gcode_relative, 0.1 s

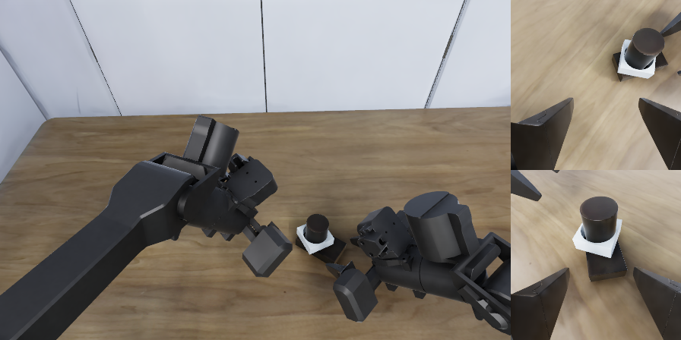R 216 -37 35, 49 62 -61, 73 -67 -9, 65. L 248 98 75, 35 -45 -82, -79 -61 0, 65. Camera -62 65 551, 67 8 -74, 4 -100 -6

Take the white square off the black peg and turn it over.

T1 G91 G1 X-0.1 Y-3.7 Z-0.7 A1.1 B-3.1 C1.7 S64.8
T2 G91 G1 X0.2 Y-5.7 Z-1.0 A0.0 B0.0 C-1.0 S64.8
